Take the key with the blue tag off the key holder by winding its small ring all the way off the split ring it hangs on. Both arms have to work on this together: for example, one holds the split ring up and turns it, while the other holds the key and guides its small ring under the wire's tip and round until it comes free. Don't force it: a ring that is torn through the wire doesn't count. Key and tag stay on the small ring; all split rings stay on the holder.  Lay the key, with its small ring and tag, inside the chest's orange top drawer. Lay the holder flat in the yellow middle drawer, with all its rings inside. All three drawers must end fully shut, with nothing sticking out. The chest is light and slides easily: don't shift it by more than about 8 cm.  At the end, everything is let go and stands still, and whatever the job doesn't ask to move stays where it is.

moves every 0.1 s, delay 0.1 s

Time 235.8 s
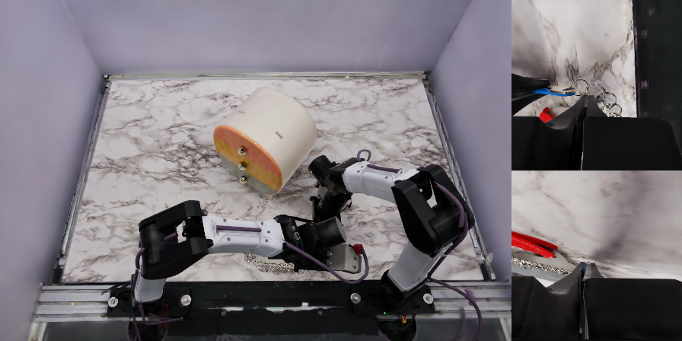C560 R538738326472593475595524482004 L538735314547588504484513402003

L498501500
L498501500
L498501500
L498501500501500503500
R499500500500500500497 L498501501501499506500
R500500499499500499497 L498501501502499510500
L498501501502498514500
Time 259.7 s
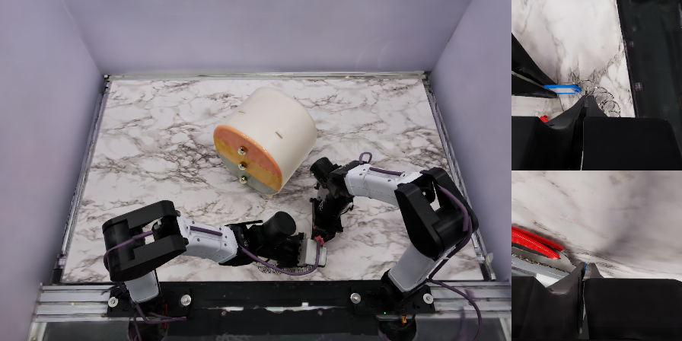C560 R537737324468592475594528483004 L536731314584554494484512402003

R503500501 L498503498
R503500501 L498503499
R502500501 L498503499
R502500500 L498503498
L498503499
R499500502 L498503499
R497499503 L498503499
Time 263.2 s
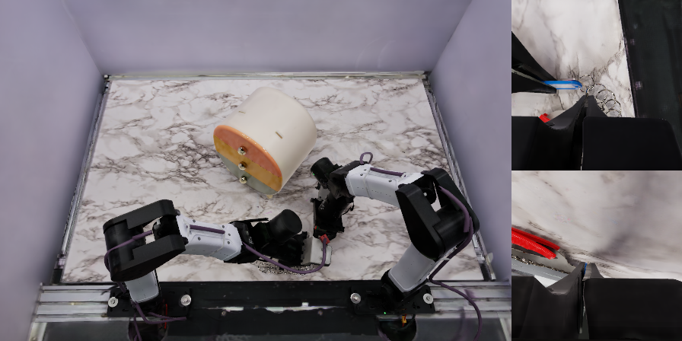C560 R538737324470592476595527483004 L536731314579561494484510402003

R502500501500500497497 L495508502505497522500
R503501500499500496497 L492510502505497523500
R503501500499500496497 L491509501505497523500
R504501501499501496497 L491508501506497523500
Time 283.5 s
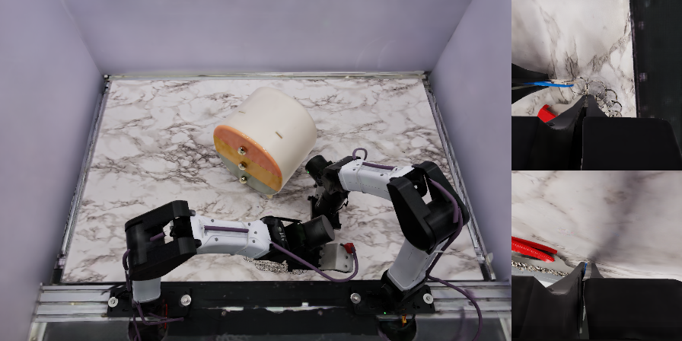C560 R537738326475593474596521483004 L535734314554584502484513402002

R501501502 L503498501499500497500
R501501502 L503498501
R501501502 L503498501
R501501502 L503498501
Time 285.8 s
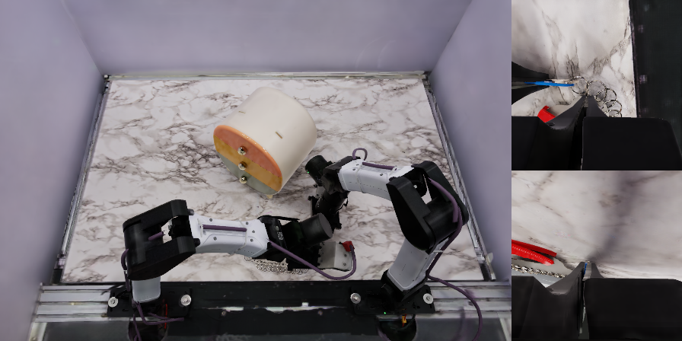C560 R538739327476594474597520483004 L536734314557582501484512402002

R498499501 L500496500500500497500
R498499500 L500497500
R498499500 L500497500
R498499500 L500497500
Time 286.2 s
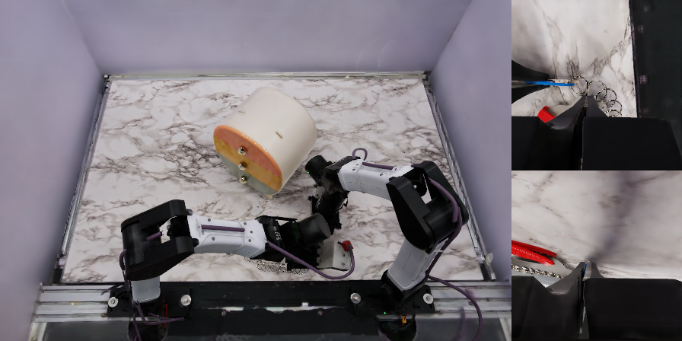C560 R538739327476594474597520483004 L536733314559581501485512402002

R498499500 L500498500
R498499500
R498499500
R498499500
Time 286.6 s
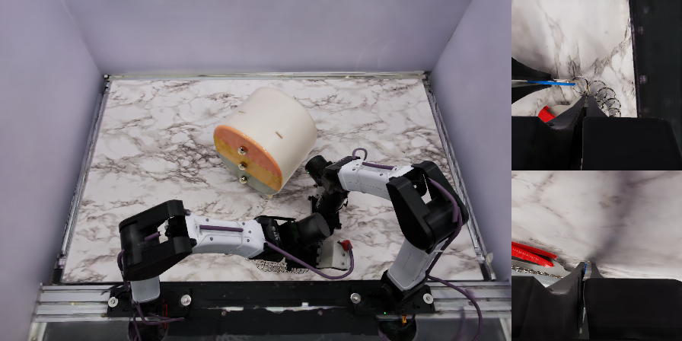C560 R538739327476594474597520483004 L536733314560580501485512402002

R498499500
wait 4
R499499501
hold
R499500502
R499500502
R500500502
R500500503
R500499503
R500499503
R500499502
hold
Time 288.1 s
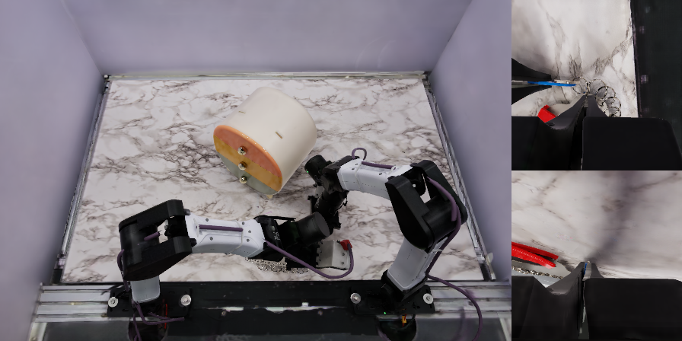C560 R538739327476594474596520482004 L536733315560580501485512402002

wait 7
L500500499500501498500
L500500499499501495500
L500500499499502490500
L500499499498502487500
L501498499497503487500
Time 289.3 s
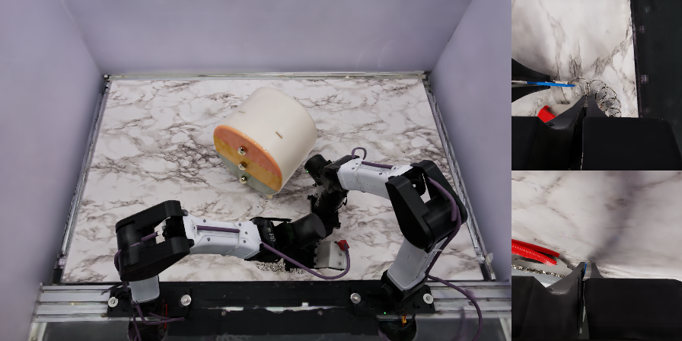C560 R537739327476593474596520483004 L535733315564577501486514402003

L502498499497503488500
R502501499 L503498499497502492500
R502501499 L503498499498502494500
R502501499 L503498499499502497500
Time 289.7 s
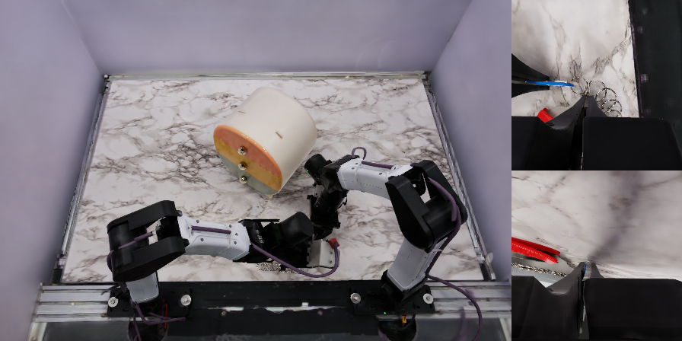C560 R537738327475593474596521483004 L535733315571571499486513402003

R502501500 L503498499499501497500
R502501500 L502498499
R502501499 L502498499
L502498499
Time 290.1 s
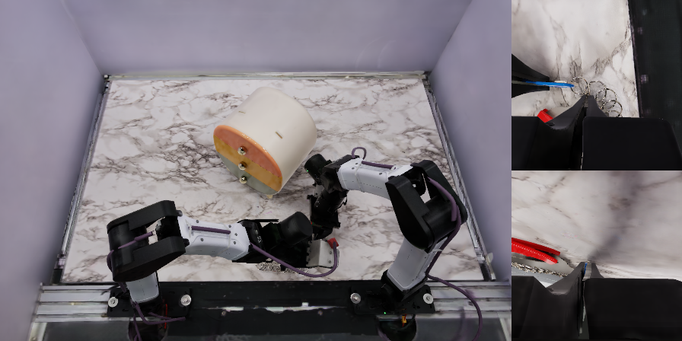C560 R537739327475593474596521483004 L535733315572570499486513402003

L502498499
L502498499
L502498499
L502498499
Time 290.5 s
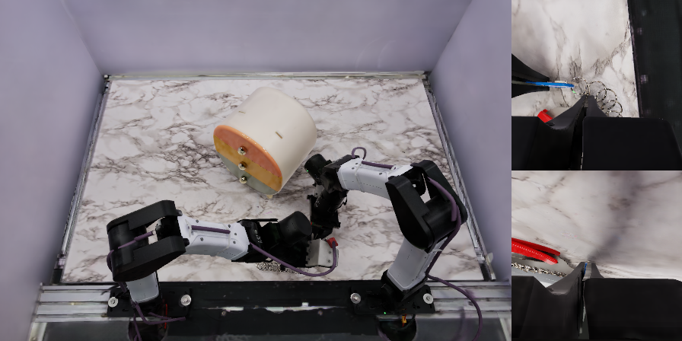C560 R537739327475593474596521483004 L535733315572569498486513402003

L502498499
L502498499
L501498499
L501498499
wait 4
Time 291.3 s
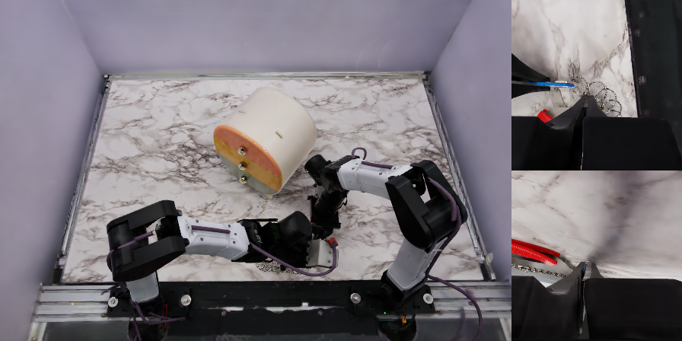C560 R537739327476593474596520483004 L535733314573569497485512402003

hold
hold
hold
hold
hold
hold
hold
hold
L500501501500500501504
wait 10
R499499501
R499499502
R500498502
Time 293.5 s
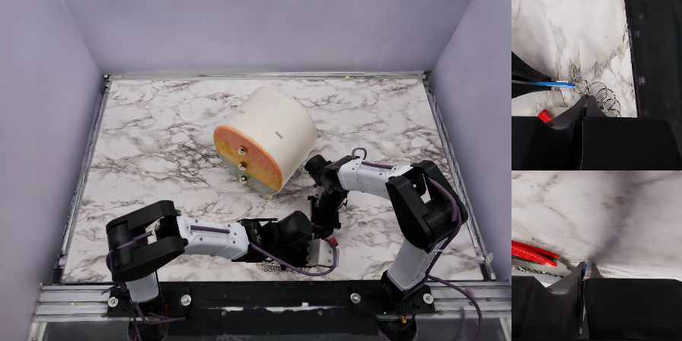C560 R537739327476593474596520483004 L535732314573569497485512402002

R500497503
R499497503
R499496503
R499495504
R500495504
R500495504
R500495504
R499495504
R499495504
R499495504
R499496504
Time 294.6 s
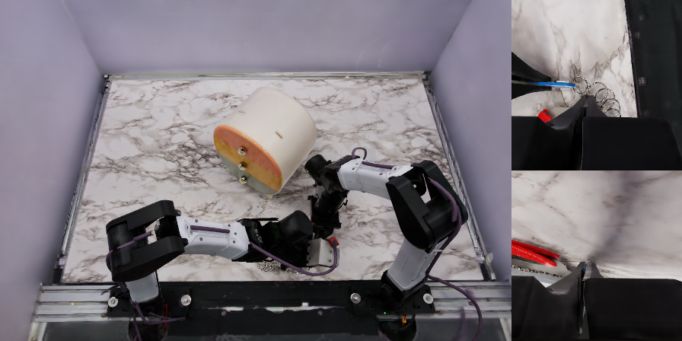C560 R538738327476594474597520483004 L536732314573569497485512402002

R499497503 L499502500
R499498503 L498503499
R498499502 L498503499
R498499502 L498503499
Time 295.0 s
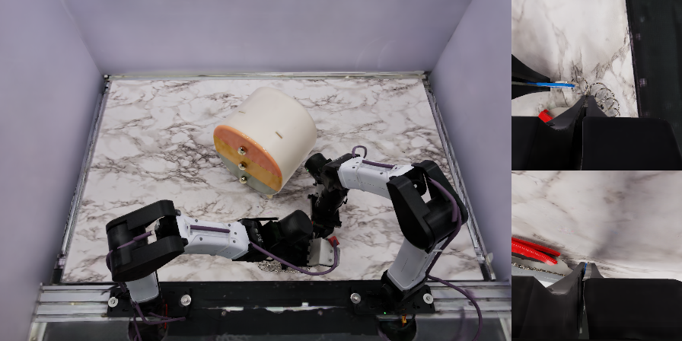C560 R538738327477594473597519484004 L536732315573568498485512402002

R498500502 L498503499
R498499502 L498503499
R498498502 L498503499
R498498502 L498503499
R498497502 L498503499
R498497502 L498503499
R498496502 L498503499
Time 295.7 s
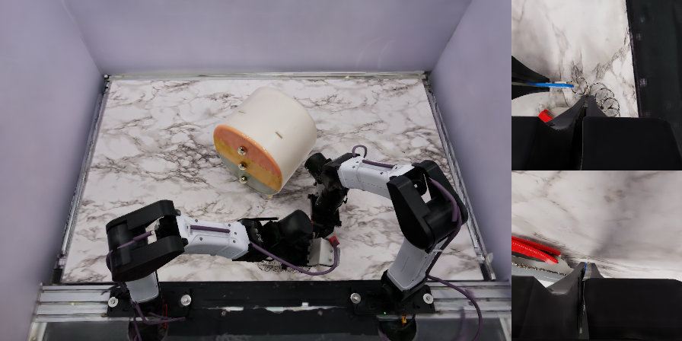C560 R538737327477594473597519484004 L536731315573568498485512402002

R498497502 L498503499
R498497502 L498503499
R498498502 L498504498
R498498502 L498504498
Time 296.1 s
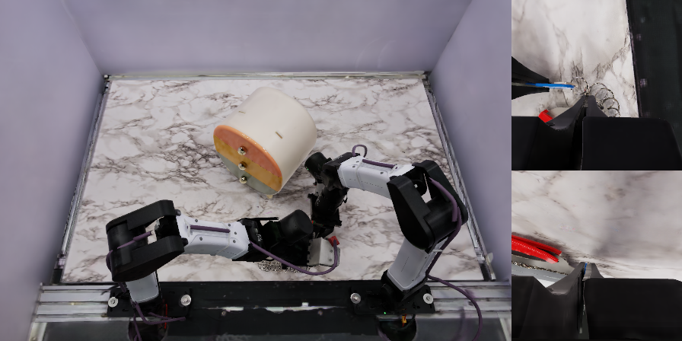C560 R538737327477594473597519484004 L536731315573568498485512402002

R498498501 L498504498
R498498501 L498504499
R498498502 L498504498
R498498502 L498504498
R498497501 L498504499
R498497501 L497504498
R498496501 L497504498
R498496501 L497504498
R498496501 L497504498
R498495501 L497504498
R498495501 L497504498
R499495501 L497504498
R498496501 L497504498
R498497501 L496505498
R498497501 L496505498
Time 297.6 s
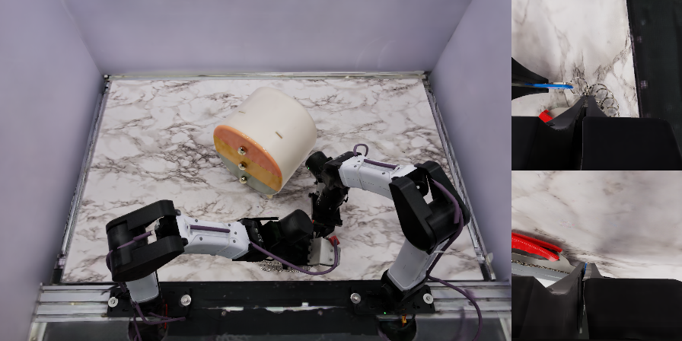C560 R538736328477594474597519484004 L536731315574568498485513402002

R497497501 L496505498
R497498501 L496505498
R497498501 L496505498
R497498501 L496506498
R497498501 L496506498
R497498501 L496506498500500504500
R497498501 L496506498500500506500
R497499501 L496506498501499510500
R497500501 L496506498502499514500
R497500500 L496507498503498516500
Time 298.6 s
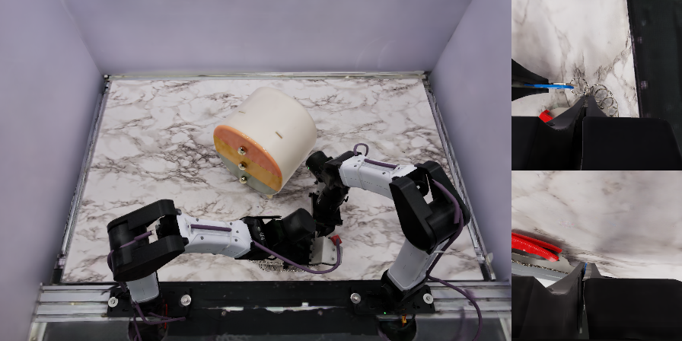C560 R538736328478594474597519484004 L537731315571570498485512402002

R496501500 L495507498503498517500
R496501499 L494507497503498515500
R496501499 L493507497503499514500
R496501499 L493507497503499512500
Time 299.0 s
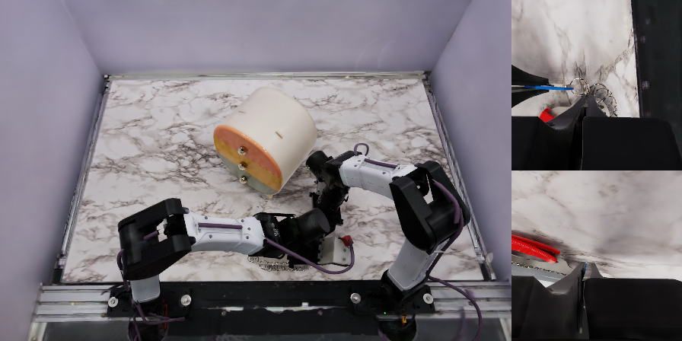C560 R539736328478594474597518484004 L538731315562578500485511402002

R496501499 L493507497503499511500
R496502499 L493507497503499512500
R496502499 L493507497503499513500
R496503499 L493507497503499514500
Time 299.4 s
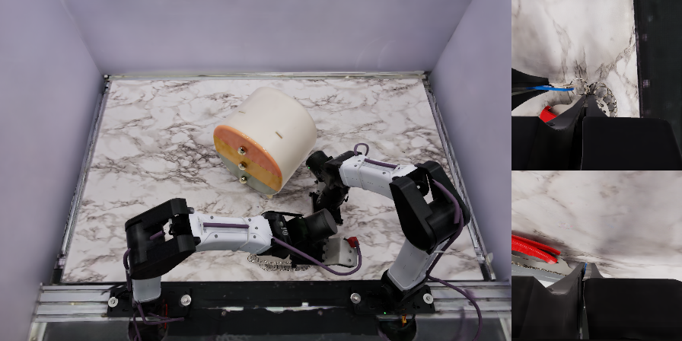C560 R539736328478594474597518484004 L538731316556583501485511402002

R496503498 L493507497503499514500
R496503498 L493507496503499514500
R497503497 L494507496503499515500
R497504497 L494507496503499513500
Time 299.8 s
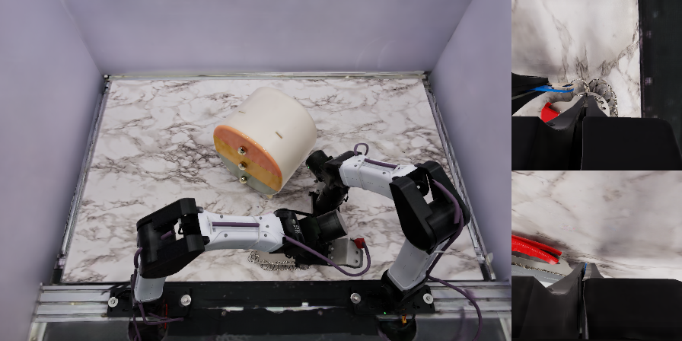C560 R538736329478594475597519484004 L538731316546589503484512402002

R497504497 L493506496503498512500
R497504496 L493506495502499508500
R497503496 L493506495502499506500
R497503496 L494506495501499505500
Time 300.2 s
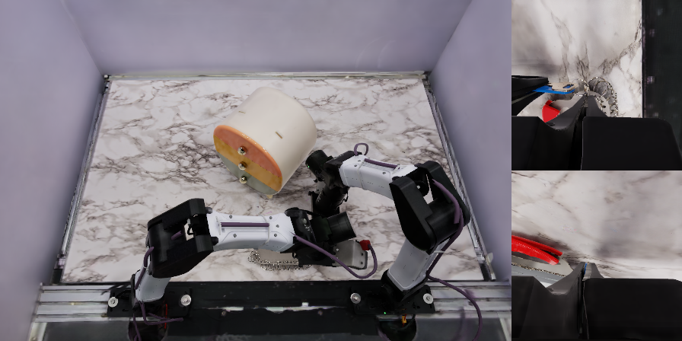C560 R538736329477594476597519484004 L538731316539592505484512402002

R498503496 L494506494501499504500
R498503496 L494506494501499504500
R498503496 L494506494500499504500
R499504495 L494506495500499503500
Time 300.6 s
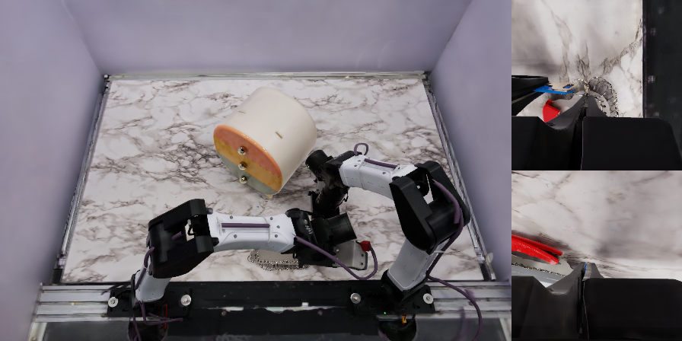C560 R538736329477594476597520484004 L538732316539592506484513402002

R499504496 L494506495499499503500
R499504496 L495506495499499503500
R499504496 L495506494499499503490
R499504495 L494506493499499503498
R499503495 L494506492499499503499
R499504496 L494506492499499503499
R499504496 L494506491499499503499
R499504496 L494506490499499503499
R499504495 L494506489499499503499
R499504495 L494506489499500503499
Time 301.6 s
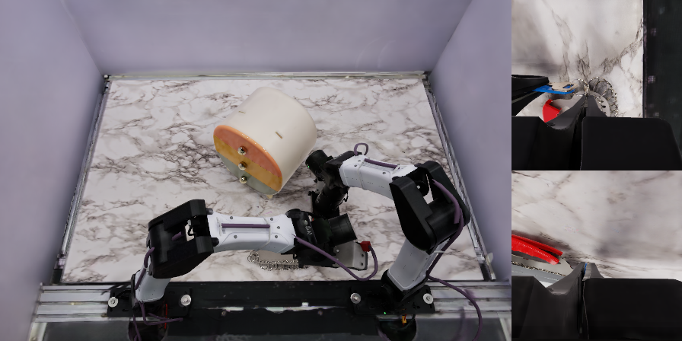C560 R538736329477594476597520484004 L538731316538592507484514402002

R499504496 L494506489499500503499
R499504496 L494506489498500503499
R499504496 L494506489498500503499
R499504496 L494506489498500503499
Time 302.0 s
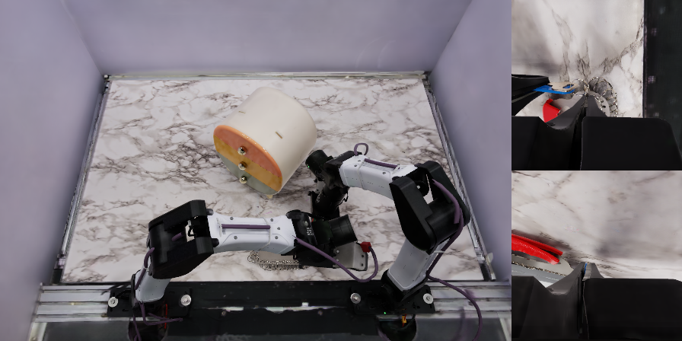C560 R538736329476594476597520484004 L538731316538592508485515402002

R499504496 L494506489498500503499
R499504496 L494506489498500503499
R500504496 L494506489498500503499
R500504496 L494506489498500503499
R500505496 L494506489498500503499
R499505496 L494506489498500503499
R499506496 L494506489498500503499
R499507496 L494506489497500502499
R500508496 L494506490497500503499
R499508496 L494506489497500503499
R500509496 L494506489497500502499
R500509496 L494506489497500502499
R500509496 L494506489497500502499
R500509496 L494506489498500502499
R500509496 L494506490498500502499
R500509496 L494506490498500502499
R500509496 L494506490497500502499
R500509496 L495506490498500502499
R500509496 L495506490498500502499
R500509496 L495506490498500502499
R500508496 L495506490498500504499
R500507496498501497497 L495506490498500505499
R500505496497501496497 L495507490498499507499
R501503496497501495497 L495508490499499509499
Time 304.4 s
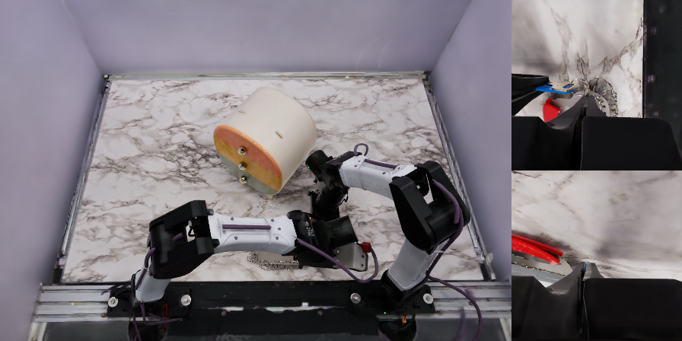C560 R538736329476594476596521484004 L538732316537593508485515402002

R502503497497501494497 L495509490499499509499
R502501497497501494497 L495509490499499509499
R501501498497501494497 L494508491499499507499
R500500499497501495497 L493508492499499507499
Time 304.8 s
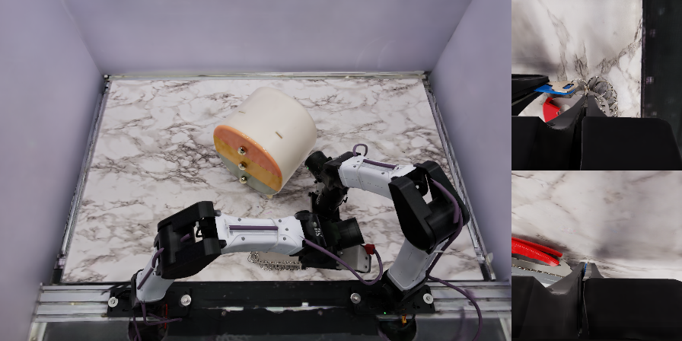C560 R538737329478594475597518483004 L539732316532594509484514402002

R500499499497501495497 L492509492499499507499
R500498499497501494497 L493509492499499509499
R500498498497501494497 L493510492499499509499
R500498498497501494497 L492511492499499510499
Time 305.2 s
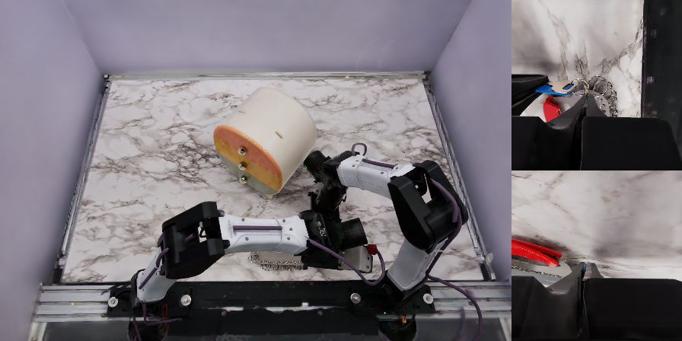C560 R538737329481595475597515483004 L539732316529595509484514402002

R500498498497501494497 L492511491499499509499
R500498498497501495497 L492511491499499508499
R499498498497501496497 L492510491499499507499
R499498498496501497497 L491510491499499506499
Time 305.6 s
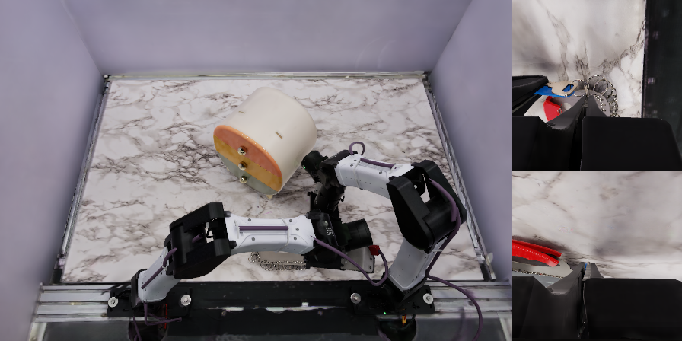C560 R539736329484596475598513484004 L539732316524596510484514402002

R499499498497501497497 L491510491499499505499
R499499498497501497497 L492510491499499505499
R499499498497501497497 L492510491499499505499
R499499498497501497497 L492510491499499505499
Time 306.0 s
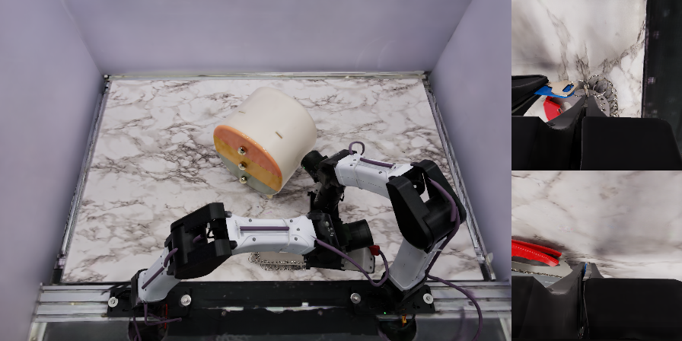C560 R539736329484596475598512483004 L539732316524597511484515402002

R499499498497501497497 L492511491498499505499
R499499498497500497497 L492511491498499505499
R499499498497500497497 L492510491498499505499
R500498498497500497497 L492510491498499505499
R501498498497501498497 L492510491498500505499
R501498498497501498497 L492510491498500505499
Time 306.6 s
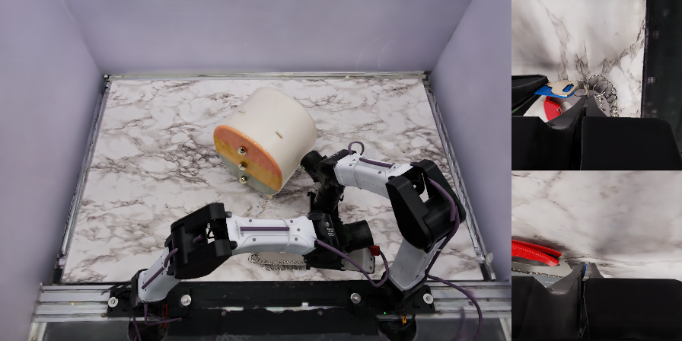C560 R538736329485596475598511483004 L539732316523597511484515402002

R502497498497501498497 L492511491498500505499
R502497497497500498497 L492510491498500505499
R503496497497500498497 L492511491498500505499
R503496497497500498497 L492511491498500505499
R504495496497500498497 L492510491498500505499
R504495496497500498497 L492510491498500504499
R505494496497500498497 L492510491498500504499
R505494496497500498497 L492511492498500504499
R505495496497500498497 L492511492498500505499
R504495496497500498497 L492511491498500505499
R504495496497500498497 L492510492498500504499
R504495497498500498497 L492510492498499504499
R503496498 L492510492498499504499
R502497498 L492511492498499505499
R502497499 L492510492498499505499
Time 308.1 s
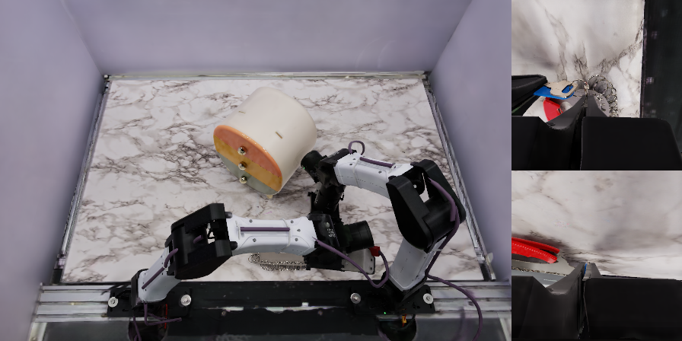C560 R539735328486595473598510483004 L539732315523597511484515402002

R501498499 L491511492498499505499
L490512493498499505499
L490512493498499505499
L490512493498499505499
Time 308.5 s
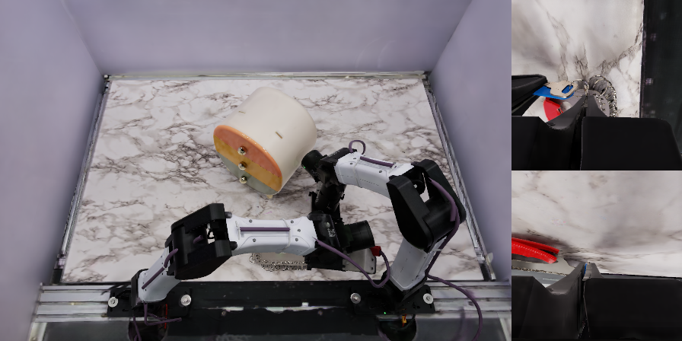C560 R540735328487595473598509483004 L540732315524596511484515402002

L490512493498499505499
R499500499 L489512493498500505499
R499502499 L490511493498500505499
R499503499 L490510493498500504499
R498504499 L489510493498500504499
R498505500 L490509493498500504499
R498506500 L489508493498500504499
R498507500 L490508493498500503499
R497508500 L489507493498500503499
R497510500 L489507493498500503499
R497511500 L489506493498500502499
R497512500 L489505493498500502499
R496512500 L489505493498500502499
R496513500 L489505493498500502499
R497513500 L489505493498500502499
R497513500 L489505493498500502499
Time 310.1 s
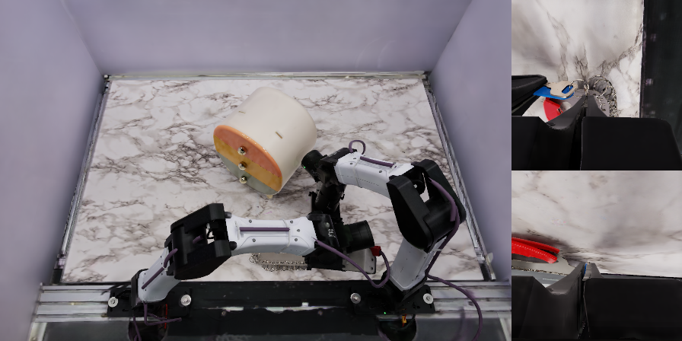C560 R540735328487595473598509483004 L540732315525596511484515402002

R497513500 L489505493498500502499
R497513500 L489505493498500503499
R497513500 L489505493498500503499
R497513500 L489504493498500503499
R497513500 L489504493498500503499
R497513500 L489504493498500503499
R497513500 L489504493497500502499
R497513500 L489504493497500502499
R497514500 L489503493497500502499
R497514500 L489502493497500502499
R497515500 L489501493
R497515500 L489500494497500501499
R497516500 L489500493
R498516500 L489499493497500500499
R498516500 L489499494497500500499
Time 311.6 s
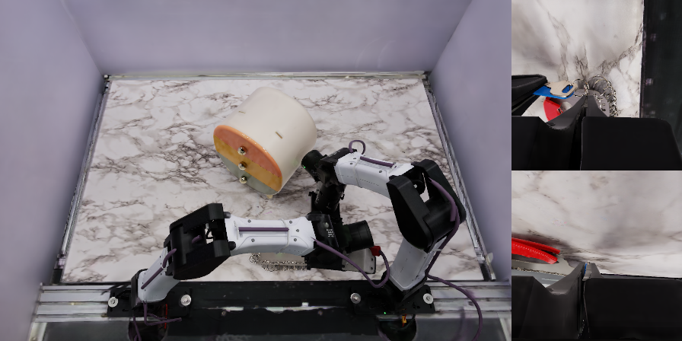C560 R540735328486595473598509483004 L540732315525596511484515402002

R498517499 L490498494497500500499
R498517499 L490498494497501500499
R499518499 L490498494497501500499
R499518499 L490499494497501500499
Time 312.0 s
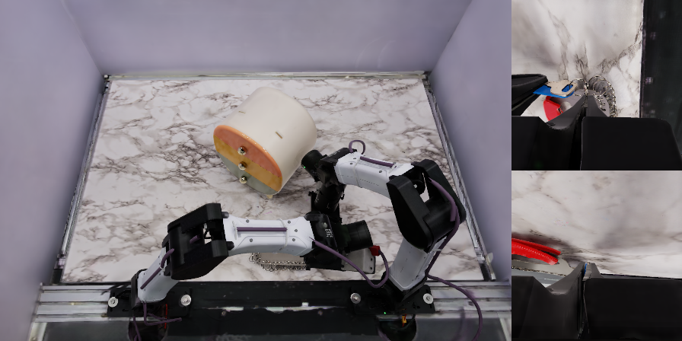C560 R539735328486595473598510483004 L539731315526596511485515402002

R499518499 L491499494497501500499
R500517499 L491499494497501501499
R500517498 L491500494497501501499
R500517498 L491500494497501501499
R500517498 L491500494497501501499
R500517498 L491500494497501501499
R500517498 L491500494497501501499
R500517498 L491499494496501500499
R500517498 L491499494496501498499
R500517498 L491498494496501496499
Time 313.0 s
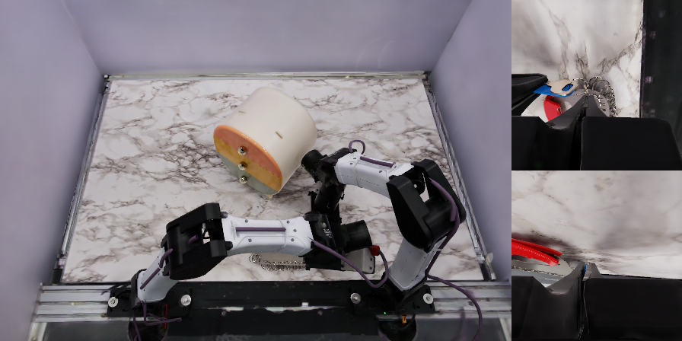C560 R539735328485595473598510483004 L539731315527596511485516402002

R500516498 L491497494496502494499
R501516498 L492497493495502493499
R501516498 L492497493495502492499
R502516498 L493497494494503492499
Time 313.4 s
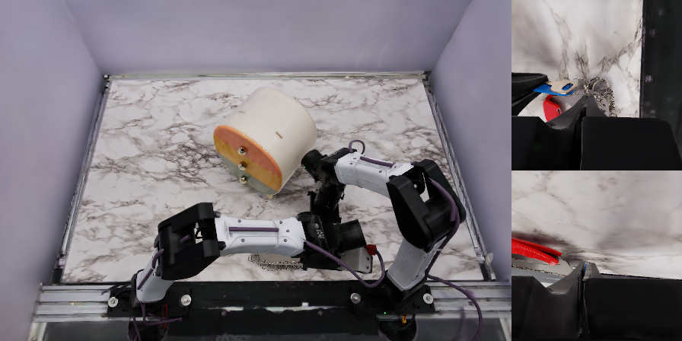C560 R539735328484595473598511482004 L539731315532594511486516402002

R502515499 L493496494495503492499
R503515499 L494497494495503493499
R503515499 L494497494495503494499
R503515499 L494498494496503496499
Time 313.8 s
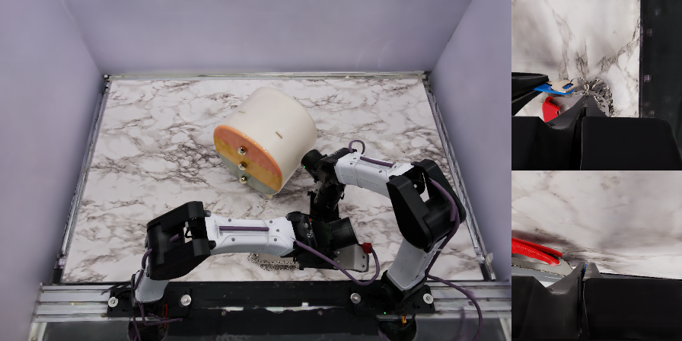C560 R538735328484595473598512482004 L538730315539592509486516402002

R503515499 L494498494496502497499
R503515499 L494498494496502498499
R502515499 L494498494496502498499
R503514499 L494498494497502499499
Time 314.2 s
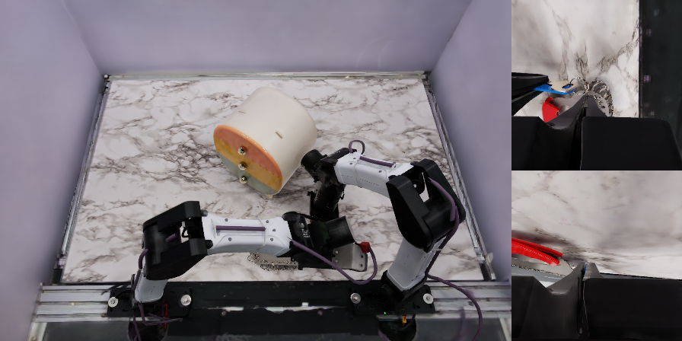C560 R538735328484595473598512482004 L538730315541591508486515402002

R503514499 L494499495497502500499
R503514499 L494499495497502500499
R503514499 L494499495497502500499
R503514499 L494499495497502500499
R503514499 L494499495497502500499
R503514499 L494499495497502498499
R503514499 L494499494497502496499
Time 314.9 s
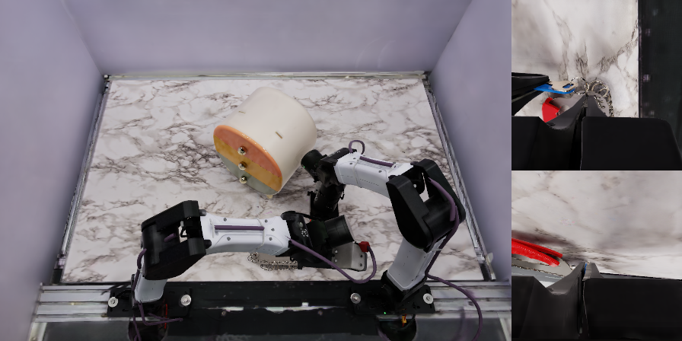C560 R538735328484595473598512482004 L538730315542590508486515402002

R502514499 L494498494496502492499
R502514499 L494498494496503490499
R503514499 L494498494495503488499
R504514500500499497497 L495498494495504488499
